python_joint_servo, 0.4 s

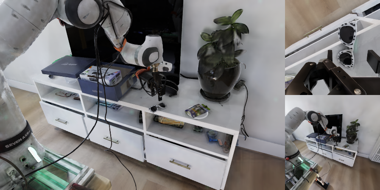R joints -23 52 6 -91 -13 142 19, 640 -209 93, -5 -3 -100, 46 89 -4, 62. Camera -187 -624 700, 72 44 -54, 48 -87 -7
arm.servo_j([-0.400, 0.904, 0.101, -1.585, -0.226, 2.471, 0.331])
arm.gripper.move(0.062)

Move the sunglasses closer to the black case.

arm.servo_j([-0.409, 0.906, 0.106, -1.582, -0.240, 2.498, 0.297])
arm.gripper.move(0.063)
